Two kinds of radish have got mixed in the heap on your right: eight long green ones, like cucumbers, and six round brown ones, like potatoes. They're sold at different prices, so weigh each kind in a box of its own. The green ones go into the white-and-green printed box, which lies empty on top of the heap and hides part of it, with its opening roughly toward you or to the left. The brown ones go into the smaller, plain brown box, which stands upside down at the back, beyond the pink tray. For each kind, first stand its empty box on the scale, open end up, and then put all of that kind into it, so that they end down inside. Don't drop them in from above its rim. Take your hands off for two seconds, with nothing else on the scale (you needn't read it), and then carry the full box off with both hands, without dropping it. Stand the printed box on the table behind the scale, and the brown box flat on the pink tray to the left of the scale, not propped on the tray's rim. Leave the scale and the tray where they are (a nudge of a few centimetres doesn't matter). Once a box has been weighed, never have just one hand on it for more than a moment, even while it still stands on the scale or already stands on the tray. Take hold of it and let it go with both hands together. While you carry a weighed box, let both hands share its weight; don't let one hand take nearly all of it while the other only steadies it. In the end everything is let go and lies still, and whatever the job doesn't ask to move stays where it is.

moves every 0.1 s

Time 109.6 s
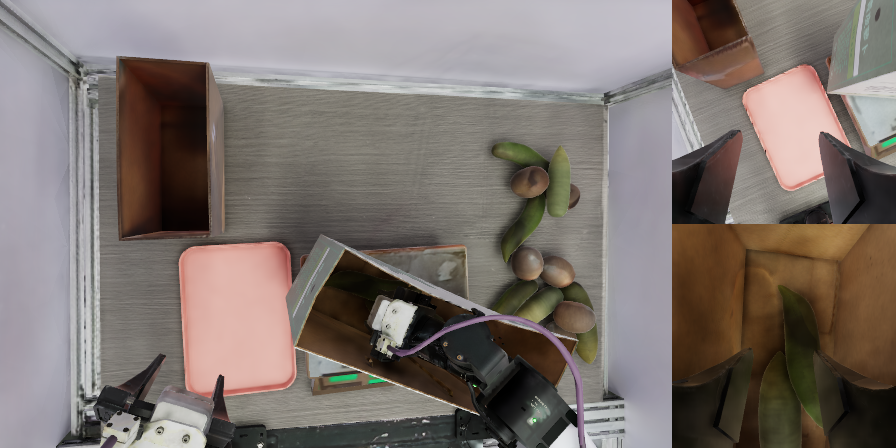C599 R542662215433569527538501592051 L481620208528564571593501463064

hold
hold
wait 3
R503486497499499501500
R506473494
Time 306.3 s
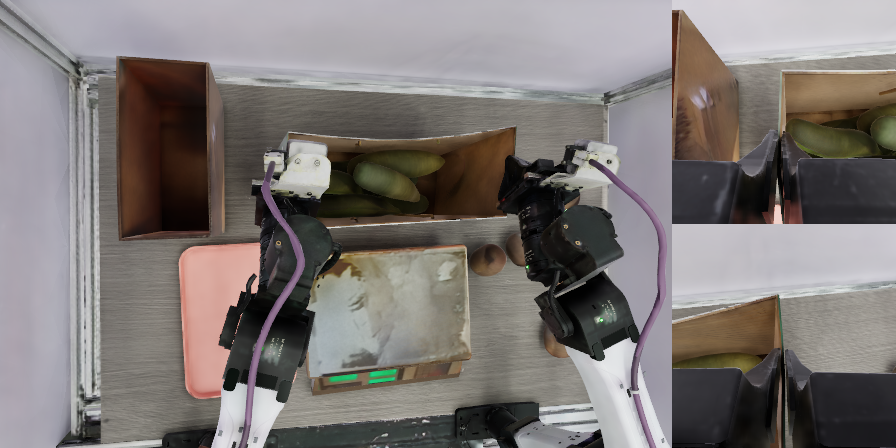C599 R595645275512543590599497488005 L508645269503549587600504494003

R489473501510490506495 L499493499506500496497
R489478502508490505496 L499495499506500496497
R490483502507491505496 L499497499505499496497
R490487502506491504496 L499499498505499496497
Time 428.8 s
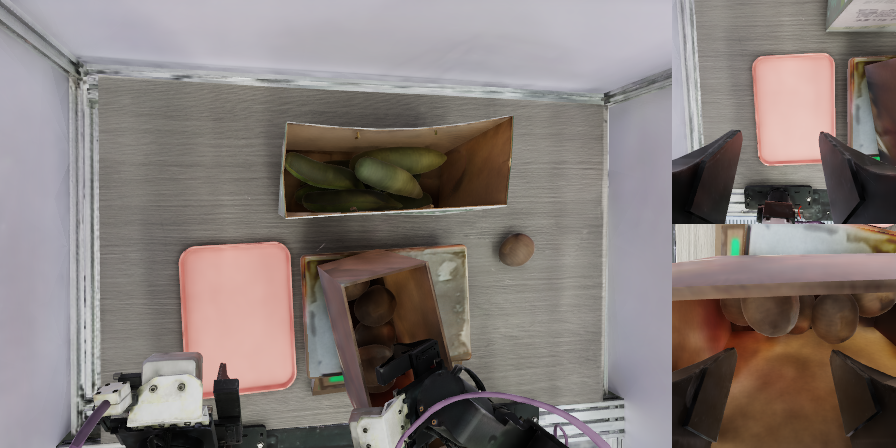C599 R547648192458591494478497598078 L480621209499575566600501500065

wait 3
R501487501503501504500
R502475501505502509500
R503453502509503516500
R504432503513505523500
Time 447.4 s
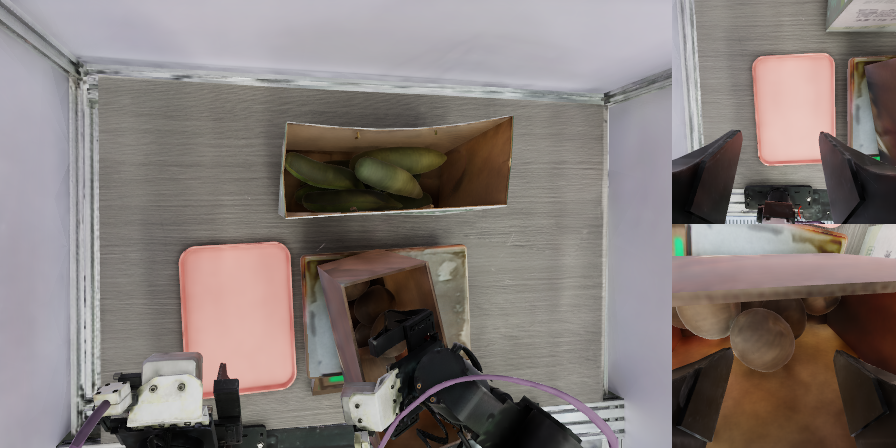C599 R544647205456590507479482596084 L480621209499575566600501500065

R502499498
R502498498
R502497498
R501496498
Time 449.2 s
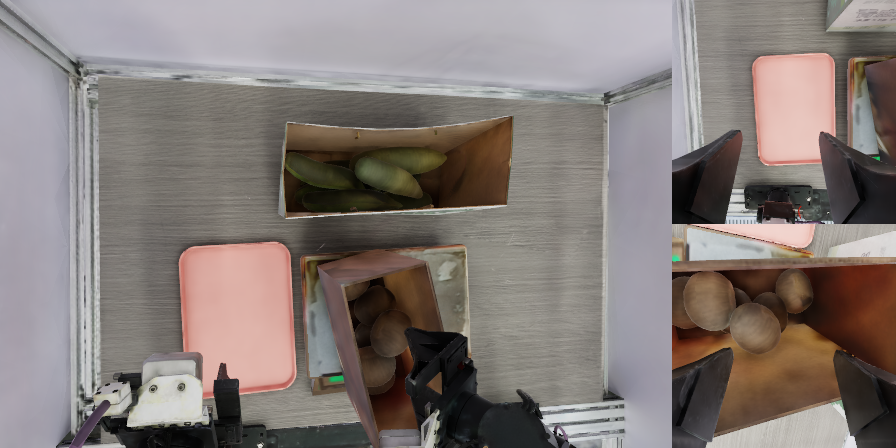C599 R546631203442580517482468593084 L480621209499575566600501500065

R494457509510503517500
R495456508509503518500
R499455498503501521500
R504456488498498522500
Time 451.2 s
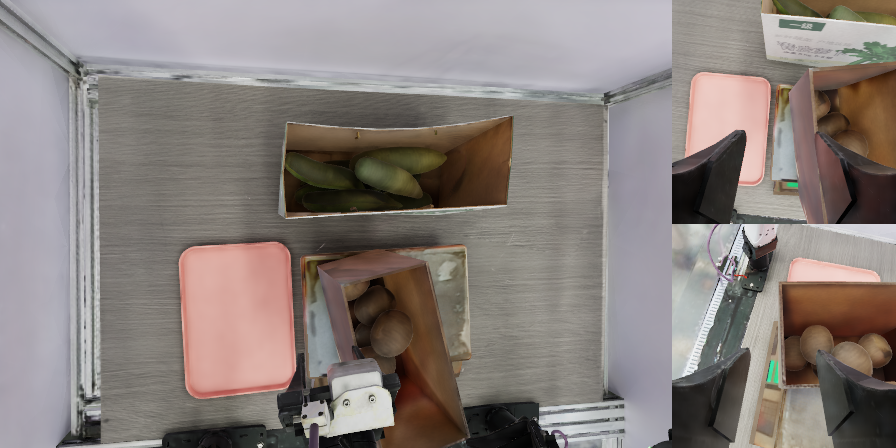C599 R562617173410538480477496597055 L519618213493565576599494514058

R497509502493498503500 L514507504503494502500
R497512505493499501500 L513504501503495502500
R497512506494500500500 L514506502503496502500
R498510507495500500500 L512507504502496502500
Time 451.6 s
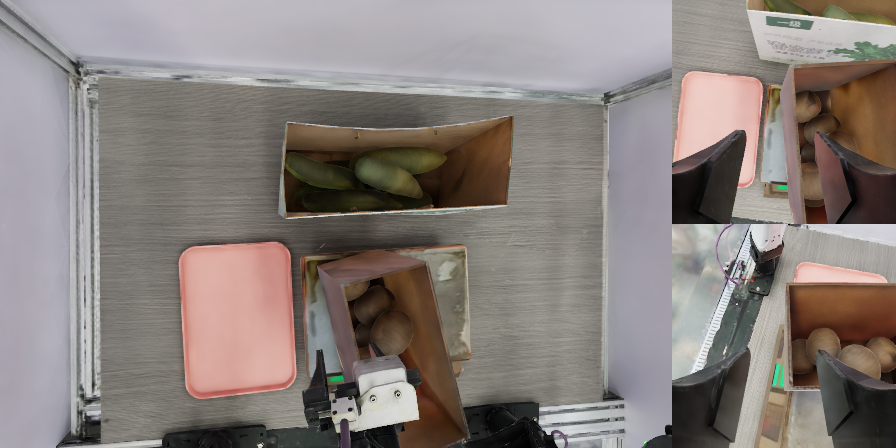C599 R563618172410537478476499597055 L525619212492564577599494515058

R498511507495500500500 L508505503502497502500
R498511507495500500500 L506503503502497502500
R497511507495500500500 L507504504502497503500
R497510507496500500500 L509505504502497503500
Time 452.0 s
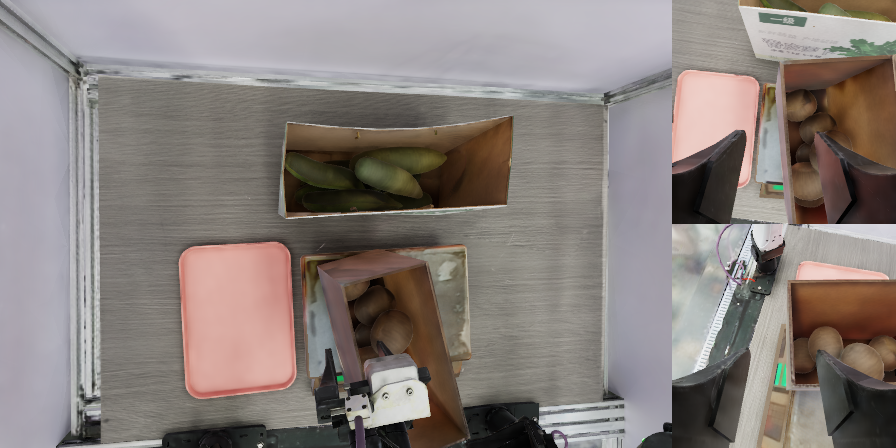C599 R563618172410536478476500597055 L528621212492564577599495515058

R497510508496500500500 L508503503502498502500
R497509508496500500500 L504500502502497502500
R497509508496500500500 L499498502503497501500
R497509508496500500500 L497498502503497502500
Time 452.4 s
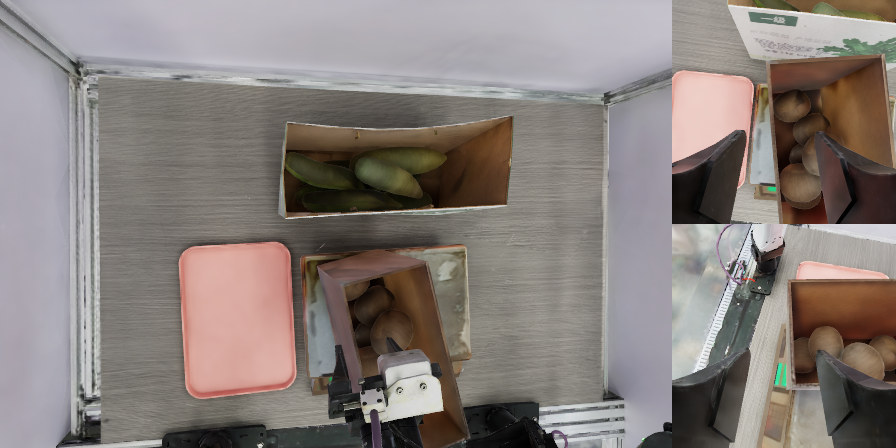C599 R563619172409536478476500597055 L530622213492564577599495515058

R497509508496500499500 L496500501502497503500
R497508507496500499500 L495498500502497502500
R496506506 L495496500503497501500
R497505504 L496497500502498501500
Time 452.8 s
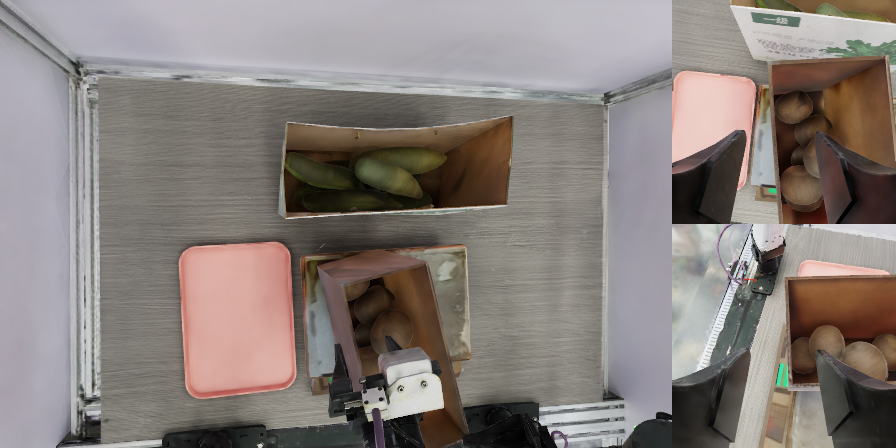C599 R563620173410536477477503597055 L530622213490563577599496516058

R498503503 L496498500
L497499499
L498499499
L498499499
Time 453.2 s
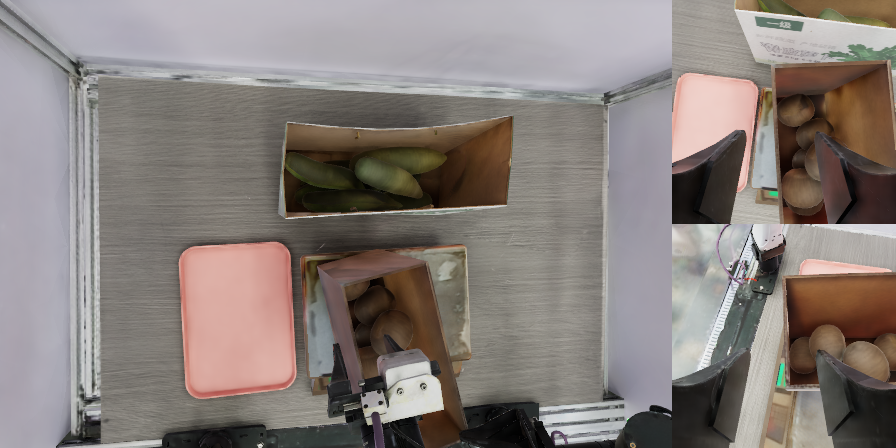C599 R562621174410536477476504597055 L530621214489562578598496517058

L499500498
L499500498
hold
hold
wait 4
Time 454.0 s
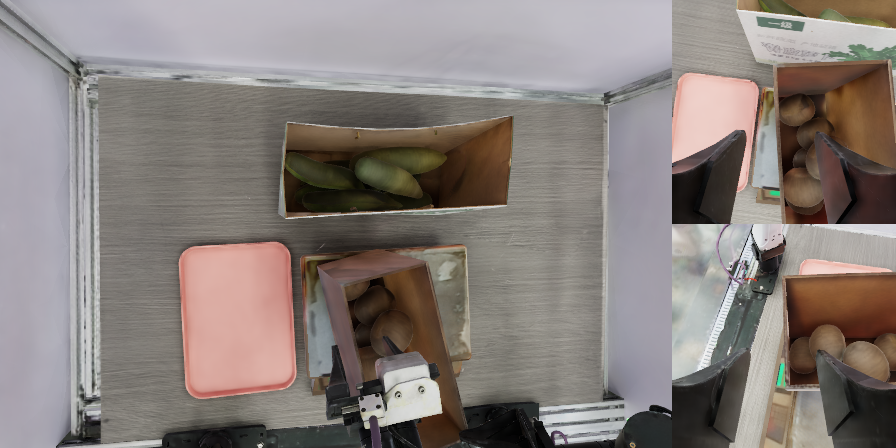C599 R562621174410536477476504597055 L529621213489562578598496517058

hold
hold
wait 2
R498504501501500501495 L502508506498499500493
R495509502502501501495 L503516511497499501493
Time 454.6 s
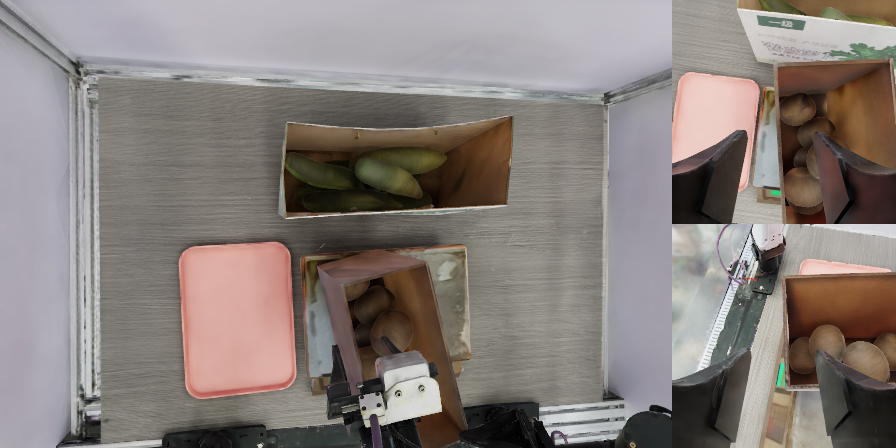C599 R562621174410536477477503597052 L529622213488562577598497517054

R492516502502501501491 L503527518496498501489
R490521500502501501495 L504532522495497500494
R492519499502501501493 L501527522497497498493
R492517497 L501519520498497497500
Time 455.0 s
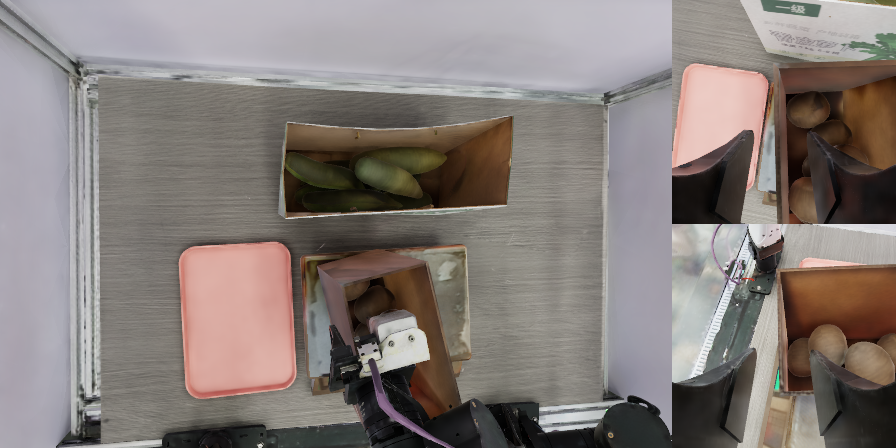C599 R560627174409535477477504597044 L528633217482567572598504521044

R495515497502501500495 L500516515498498497495
R496516496501501499500 L499513512499498498500
R497512497501501498485 L499509509499499498485
R498509498501501498486 L500504507500500497486
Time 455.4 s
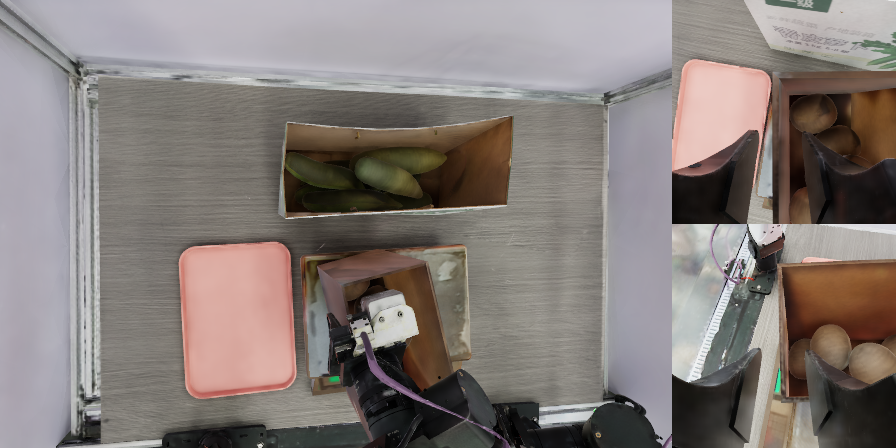C599 R560630174409534477477504597032 L528638219480569569597506522032

R498506498502501498490 L501497506501500496490
R499506498 L501496505501500497500
R499506498 L501497505
R500506498 L501497505
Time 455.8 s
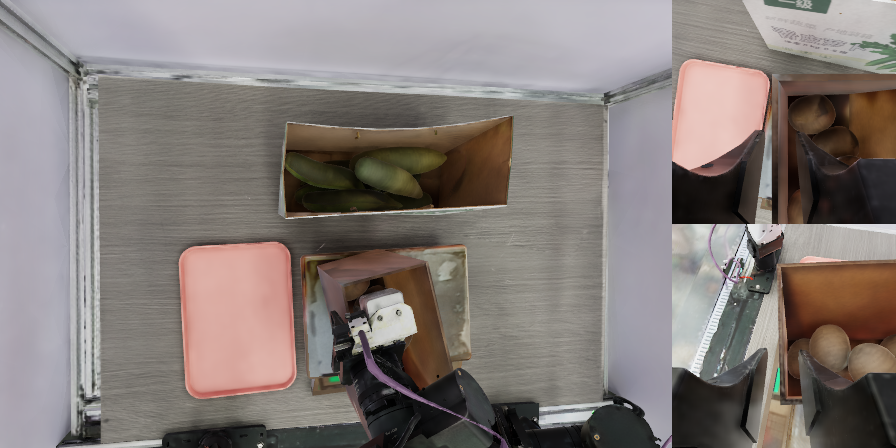C599 R559630174409535477477503597027 L528639220480569569597505523027

R500505498 L501497504
R500503499500500499473 L501496504501500498473
R500503499500500500473 L502497502501501498473
R500503500499500500483 L502497502501501499483
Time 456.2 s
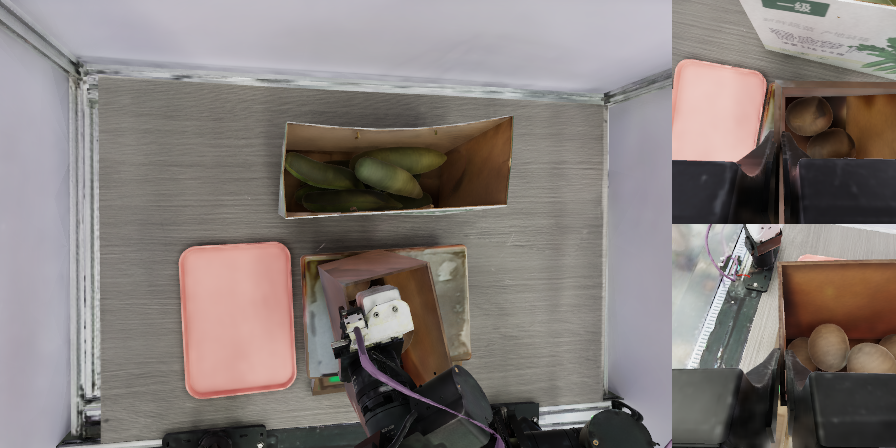C599 R559631173409536478477501597005 L528638221481570569597503523004

R501502499 L501497501
R501502499 L501497501
R501502499 L501497501
R501497499 L501492501
R501492499 L501487501
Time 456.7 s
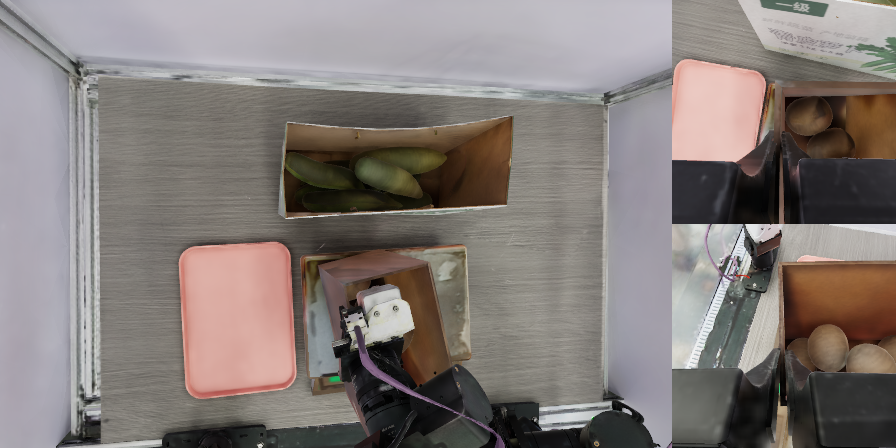C599 R559631173409535478477501597005 L528638221482570569597503522004

R501491500 L500486500
R500488501 L497486499
R500487501 L494486499503498500497
R500487501 L494486499504497499497
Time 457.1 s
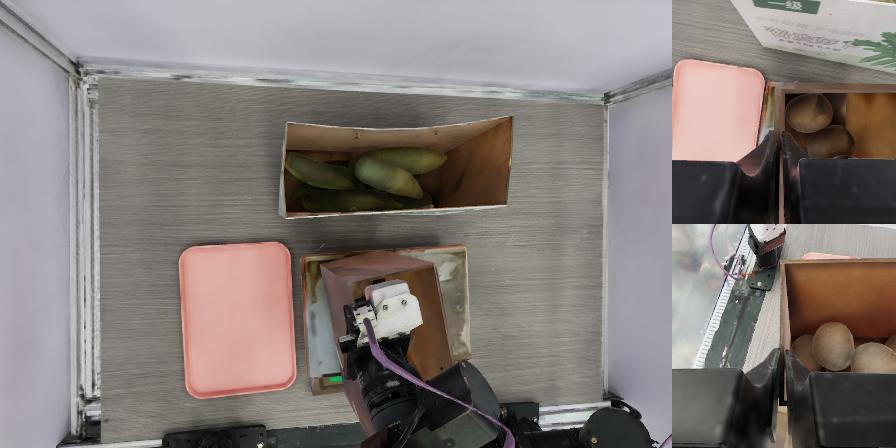C599 R559631173410537477477504597004 L529638221483572568598505520004

R500486501 L494486499504497499497
R499485502 L494485499505497499497
R499484502 L494484499505497499497
R499483502 L494484499505497499497
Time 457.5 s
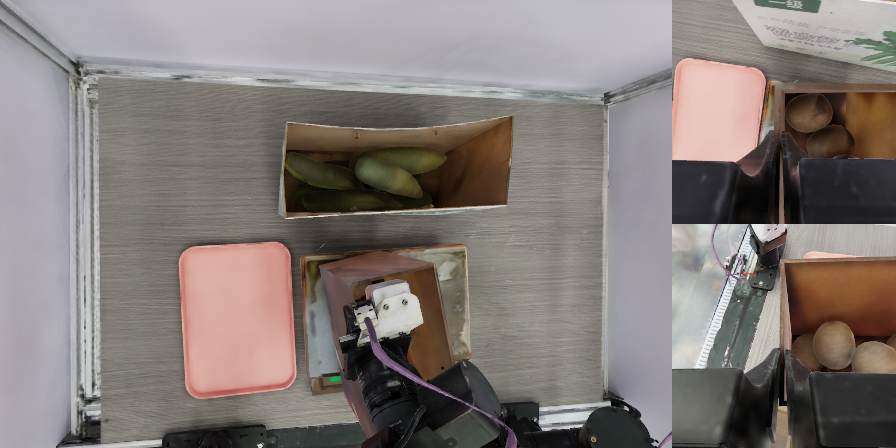C599 R559630173410537476477506597005 L529638221482572567598505520004

R500481502503500502496 L494482500505497499497
R500479502503500502496 L494480500505497498497
R500476502503501502496 L493478501506497498497
R500476502504501503496 L493477501506497498497
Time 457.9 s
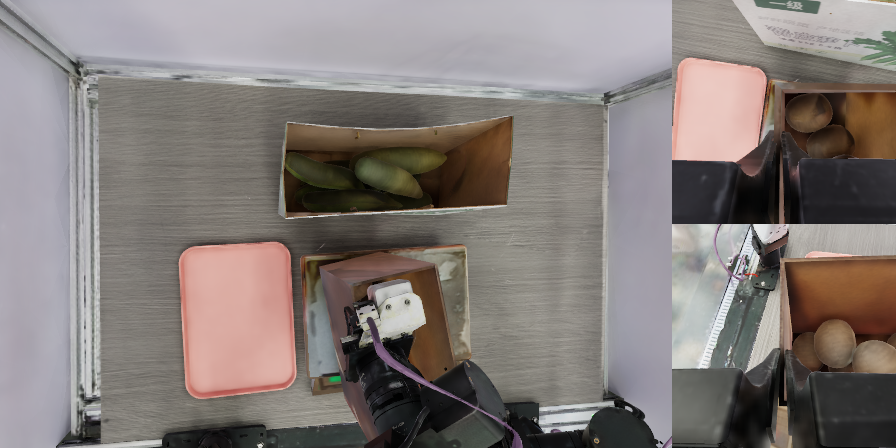C599 R559629173411538476477507597005 L529636221482572567598505520004

R500478502504501503496 L494480500506497498497
R500481502504500503496 L494482500506497498497
R499483502503500503496 L494485500506497498497
R499484502503500503496 L493486500506497498497
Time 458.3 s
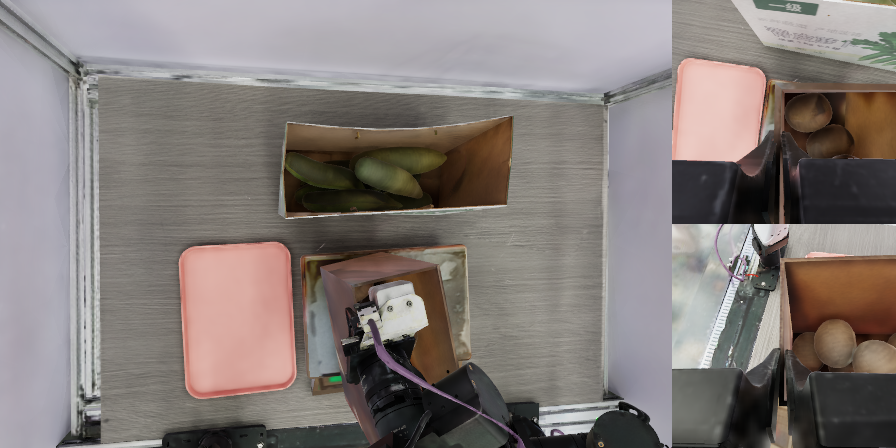C599 R559628173411538476477507597005 L529635221483572567598505520004

R499484502504500503496 L493485501506497499497
R499484502504500504496 L494485501506497499497
R499485502504500504496 L493486501506497499497
R499487502504500504496 L494487501505497499497
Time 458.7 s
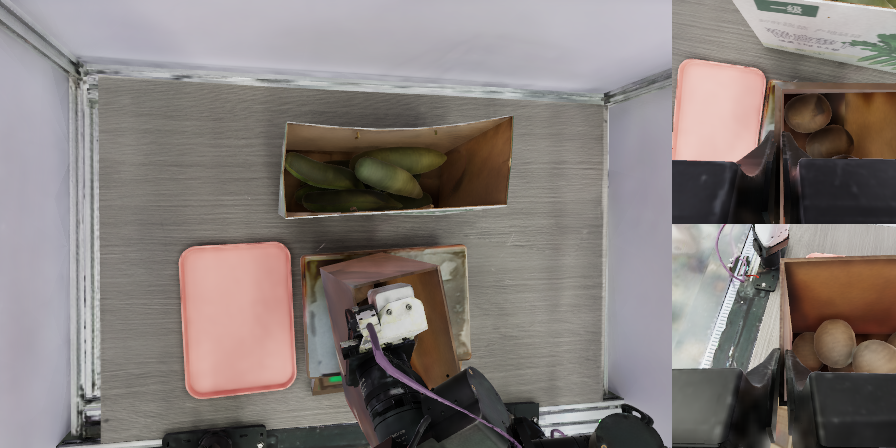C599 R559626173411538476477507597005 L529634220483572567598504520004

R499489501504500503496 L494490502505497499497
R499489501503500503496 L494491502505497499497
R499492501503500503496 L495493502504497500497
R499493500502499503496 L496494501503498500497
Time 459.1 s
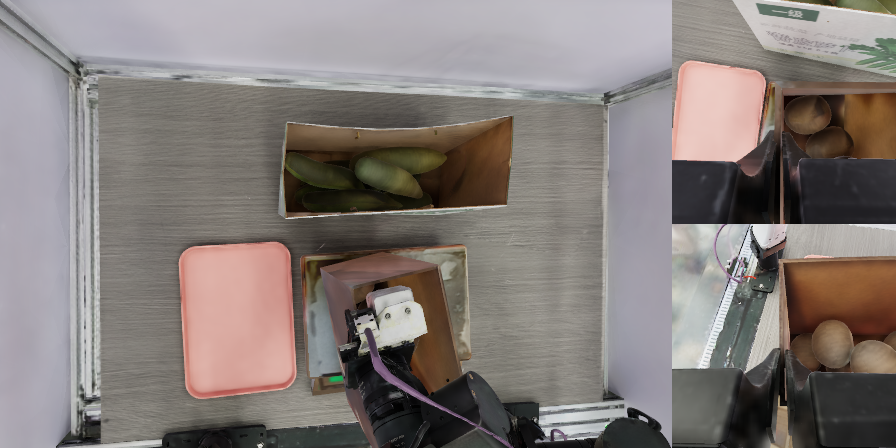C599 R559625173410538477477505597005 L529633221483571568598503521004

R490493503503502503496 L492494503503500500497
R481492507503504503496 L488494505503502499497
R467489509504508503496 L481493506503505498497
R458487513505510504496 L476493509502508497497
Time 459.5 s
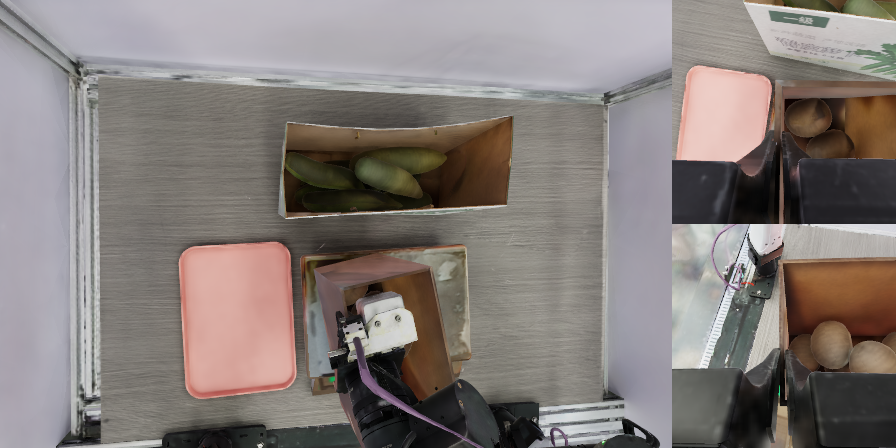C599 R554623172410537479479504598005 L524631220483569571598503521004

R465490515504510504496 L483495510501508497497
R463492515503511503496 L483499511500509498497
R462494513501511502496 L484502512499510497497
R457495511501511501496 L481506512499511496497
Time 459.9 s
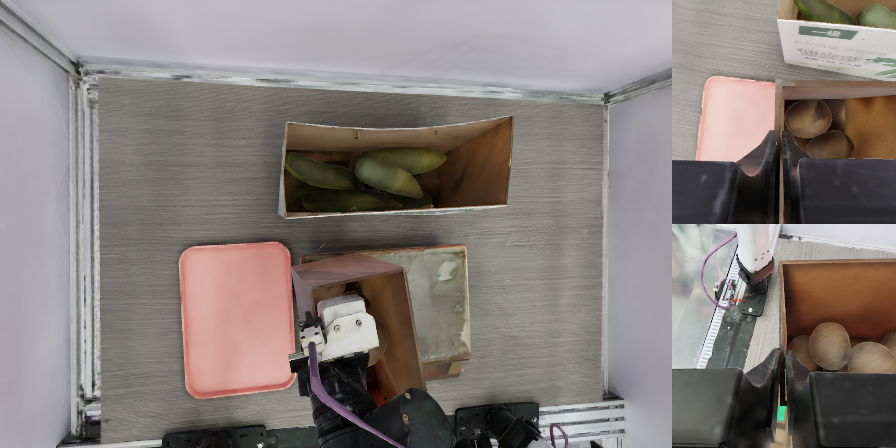C599 R543622172408536482482503598005 L514629221484568572598504518004

R453493511502511502496 L475503510499511496497
R452493510503511502496 L473501511500511496497
R453494510503511502496 L475501512500512496497
R454495510502511501496 L477503513500513496497
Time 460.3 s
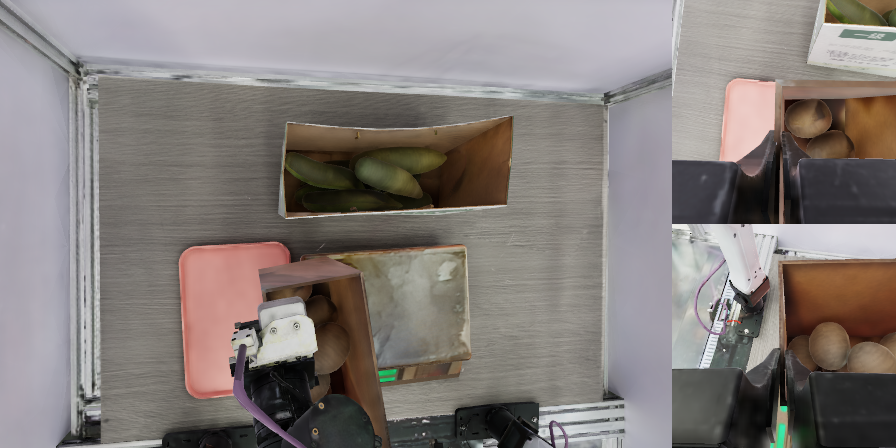C599 R527621171408535484484503599005 L500629221485569571599505516004

R455496510502511500496 L478504514500513495497
R455497510502510499496 L477504515501513495497
R455498509502510499496 L477503516501514495497
R455498510502510500496 L477503517502513496497
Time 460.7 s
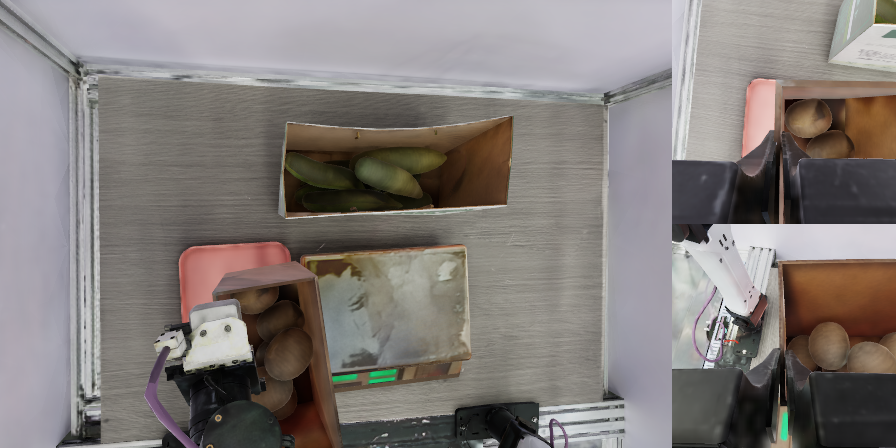C599 R512621170408535485485504599005 L485629220486570570599505514004

R455498510503510500496 L478503519503514496497
R469499511503510500496 L492503520503514495497
R471504511503510501496 L495508522504513495497
R472508510504510502496 L497513524506513495497
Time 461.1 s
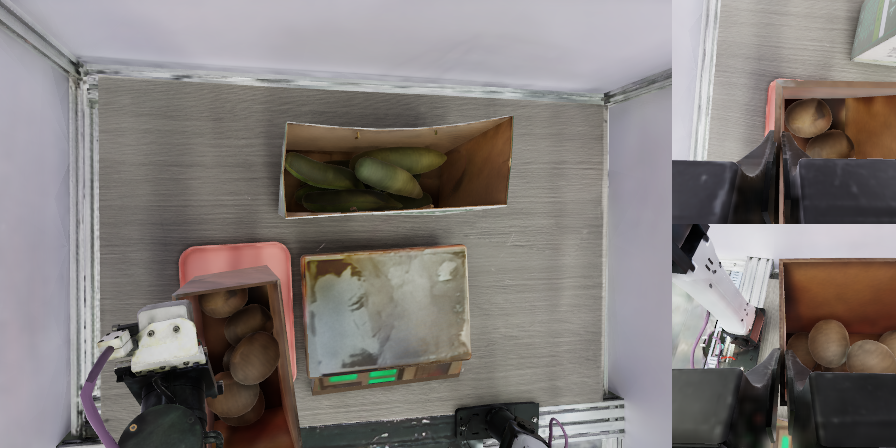C599 R501623170408536486487505599004 L475631220486571569599507512004

R474518510504510503496 L498525524506511493497
R475524509504509504496 L498530524507510494497
R483518511505508505496 L505521525508509495497
R489516512505509505496 L510518526508509494497
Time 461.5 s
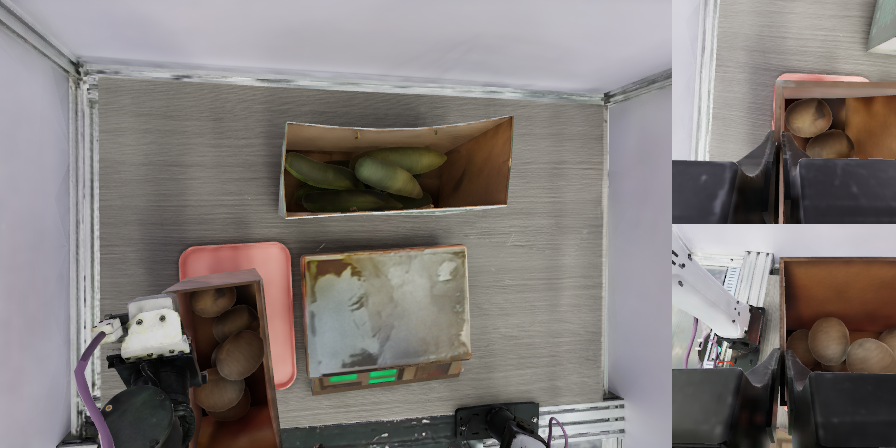C599 R496632168409538486487506599004 L470641219486572568599508511004

R494511513505509505496 L514513526508509493497
R496511512506508505496 L514512524509508492497
R499508510505508504496 L515511521508508491497
R500504509505508504496 L516508519507507491497
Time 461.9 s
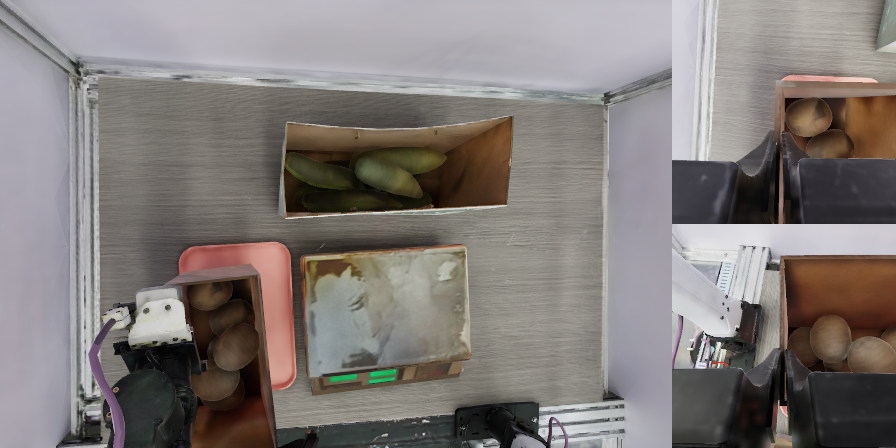C599 R494639169409538486488507599004 L469647220486572568599510510004

R501498509505508504496 L517503519507507490497
R503496509505508504496 L518501519507508490497
R504497509505508503496 L518501517506507490497
R504499508505508503496 L518503516505507490497
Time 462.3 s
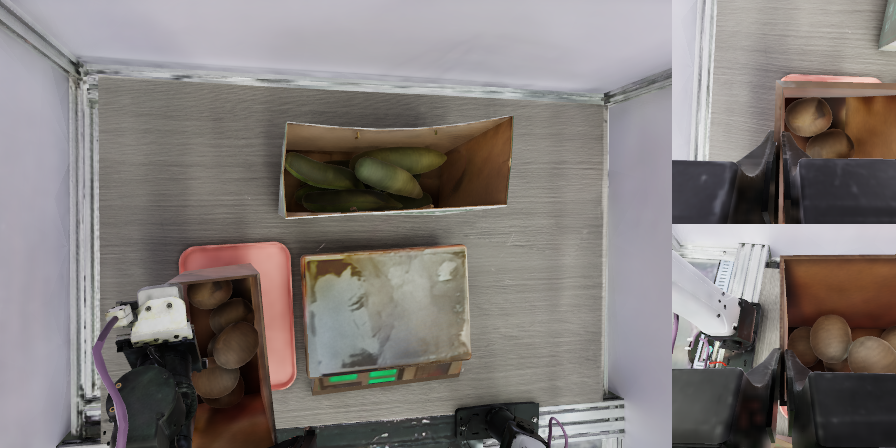C599 R494641169409538486488506599004 L469649220486572568599510510004

R505500508504507502496 L518503515505507490497
R506501508504507501496 L518505514504507490497
R506499508504508501496 L518503514505507490497
R505498508504508502496 L518501515505507490497
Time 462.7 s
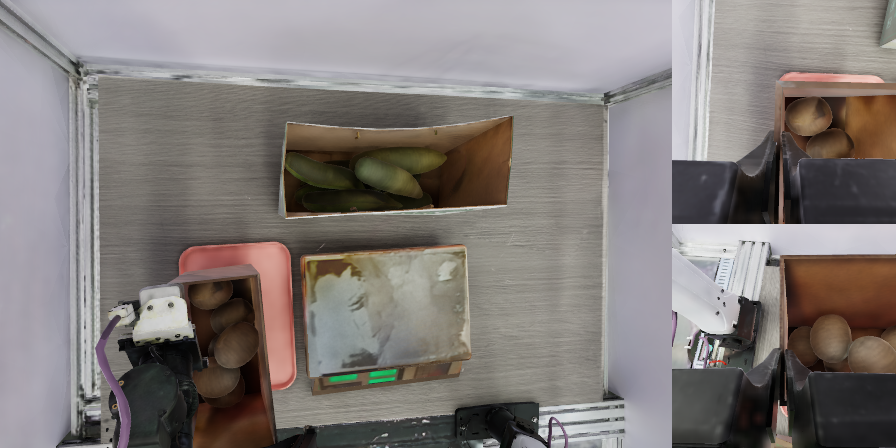C599 R494643169409539486488507599004 L469651219486572568599510510004

R505497509504508502496 L518500515505507490497
R505495509504508502496 L518499516505507490497
R505495510504508502496 L518498516505507490497
R505495509504508502496 L518498516505507490497
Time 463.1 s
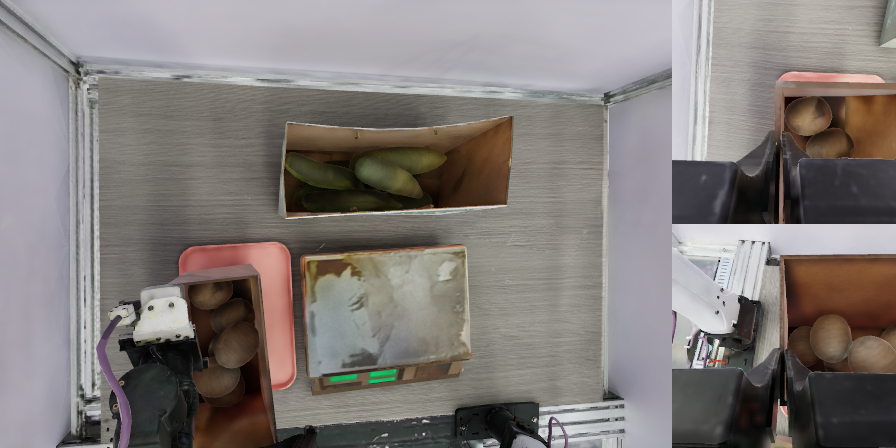C599 R494643168409539487488506599004 L469651219486572568599510510004

R505495509504507502496 L517498516505507491497
R504494509504507501496 L516498515505506491497
R503493508503505501496 L514499514504506492497
R502493505502503501496 L511499511503504493497
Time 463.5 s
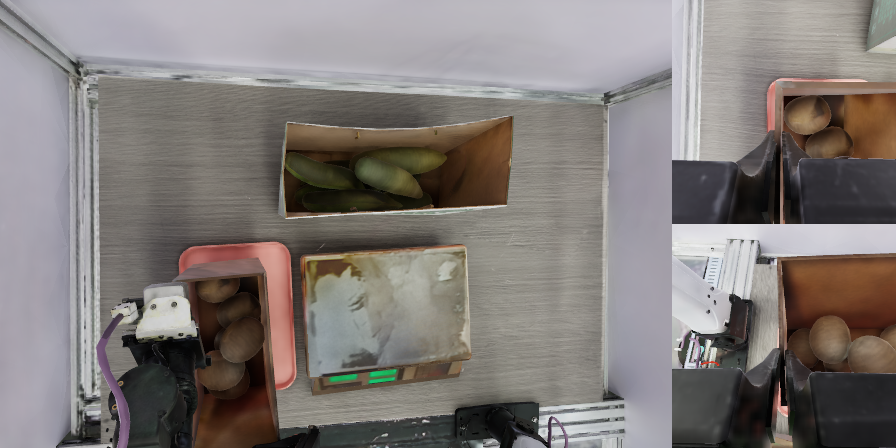C599 R495644170408539493493503600005 L471650221491570570600506507004

R501493502 L508500509502503495497
R501493501 L506502506501502496497
R501493499 L505502503
R500493498 L503501501
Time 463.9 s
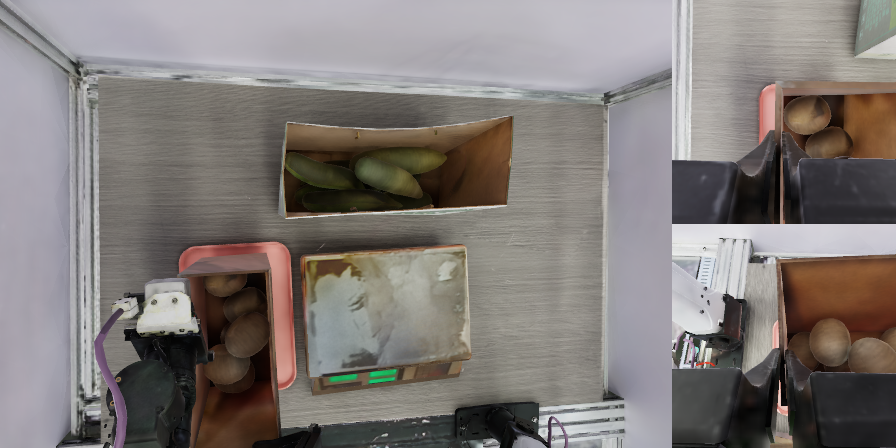C599 R495644171408540495496502600005 L473651223495570572600502505004

R500494497500498502495
R499494497500498502495
R499494498
R499494498
R499495498
R498500496 L500505499
R498505494 L501510497500501501497
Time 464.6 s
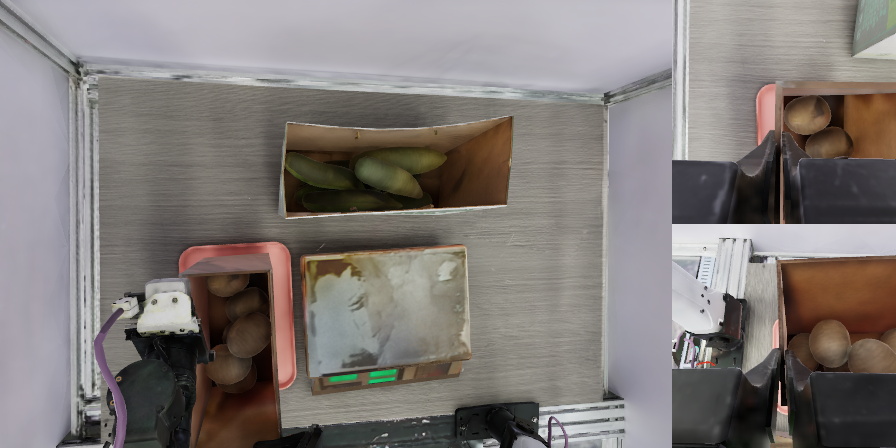C599 R495644171408540495496502600005 L473651223496570571600501505004

R498510494 L500515497
R498512494 L499515497
R497510496501500503496 L498508497502501502497
R497507497501500504496 L497502498504501503497
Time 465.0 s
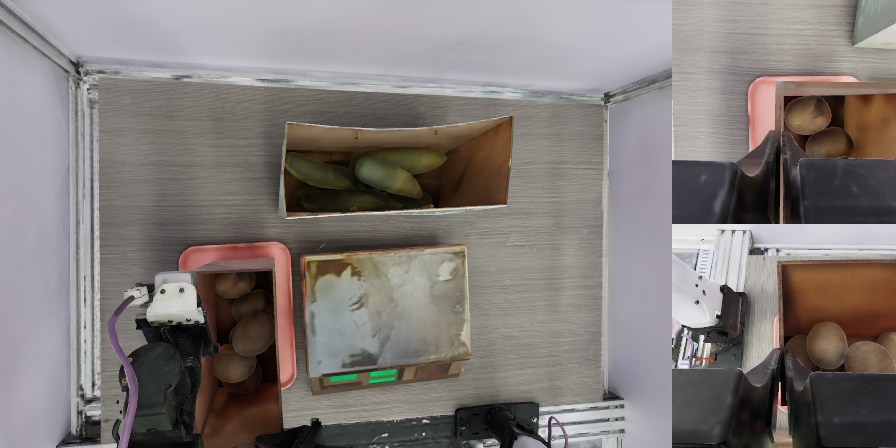C599 R496649170409541495496503600005 L474659222498573569600498504004

R497507497501500504496 L497498498504501503497
R497508498501500503496 L497497498504501503497
R497509498501500503496 L496496498504500504497
R497511498 L496496497504500504497
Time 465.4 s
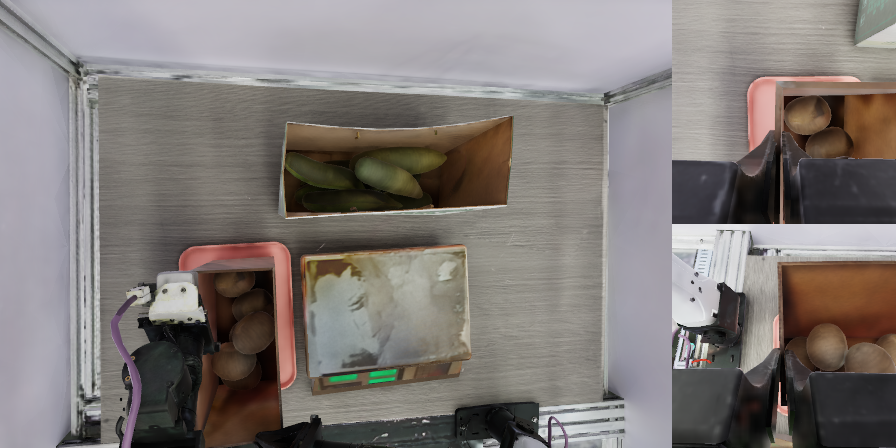C599 R496651170408539495496503600005 L474661222498572569600498504004

R497510498 L496497497504500503497
R497511498 L497498497503501503497
R497513498 L497500497502501503497
R497512498 L497500497502500503497
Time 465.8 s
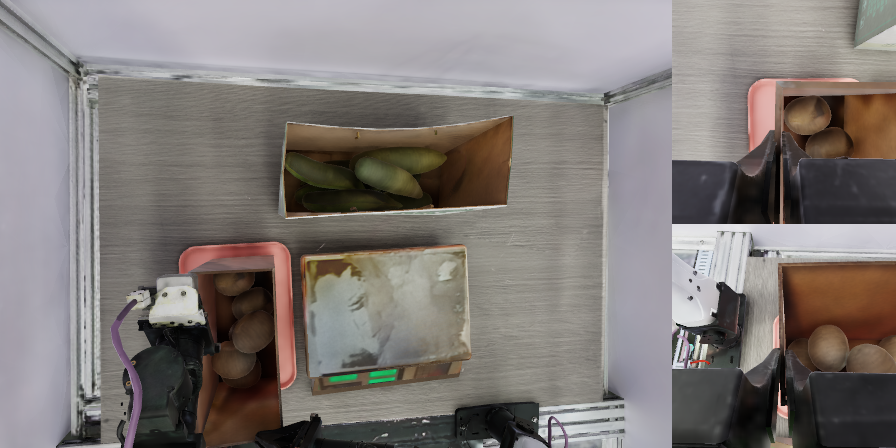C599 R496652170407538495496502600005 L474661222498571571600499504004

R497513498 L497502497501500503497
R497515498 L497504497501500503497
R497517498 L497505497500500503497
R498518498 L497507497500501503497
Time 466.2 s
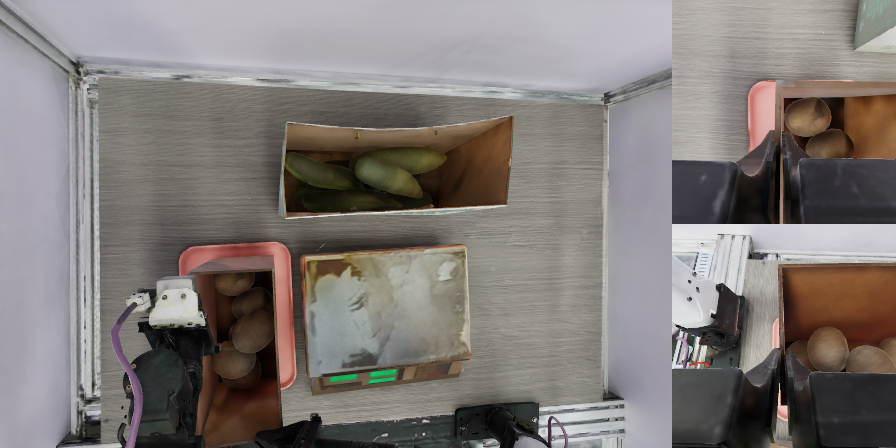C599 R496652170407536495496502600005 L474661222498570572600499504004

R497519498 L498508497499501503497
R498520498 L498508497499501503497
R498520498499500497496 L497509497499500503497
R498520498499500497496 L497509497498500503497
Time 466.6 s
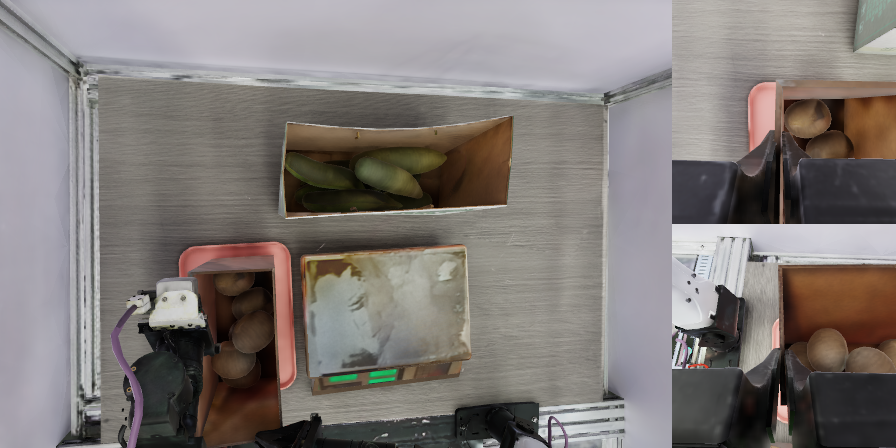C599 R496652170406535495496501600005 L474661222498569573600499504004

R498520498499500496496 L497509497498500503497
R498520498499500496496 L498509497497501503497
R498520498499500496496 L498509497497501503497
R498520498499500496496 L498509497497501503497
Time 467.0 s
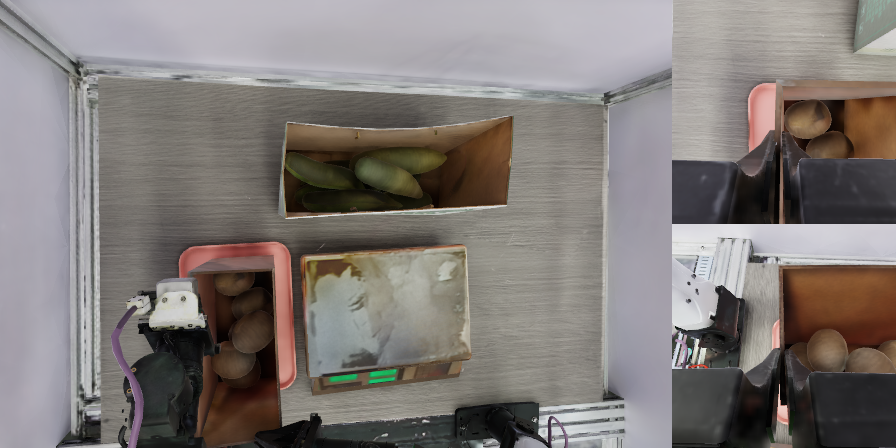C599 R496652170406534495495501600004 L474661222498568573600499504004

R498519498499500496496 L498509497497501503497
R499519498499500495496 L498509496497500502497
R500519498499500495496 L498508496497500502497
R500519498499500495496 L498508496497500502497
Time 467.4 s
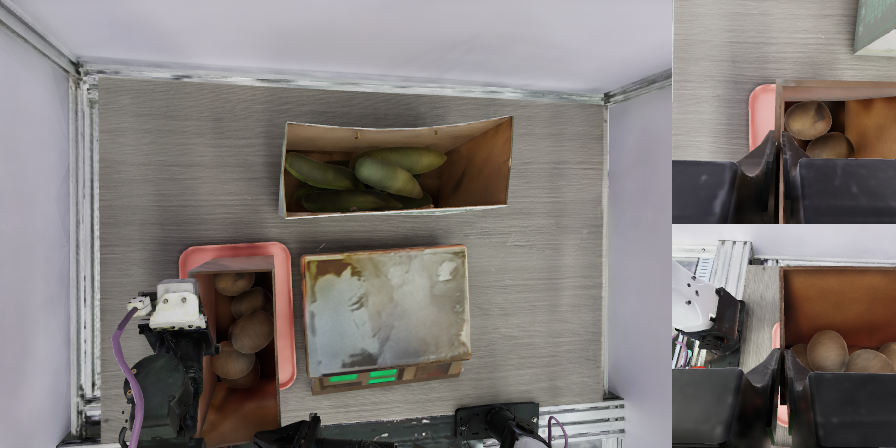C599 R495652170406533495495501600004 L474661222498567574600499504004

R500518498499500495496 L498508496496500502497
R500518498499500495496 L498508496496500502497
R501518498499500495496 L498508496496500502497
R501517498499500495496 L498508496496500502497
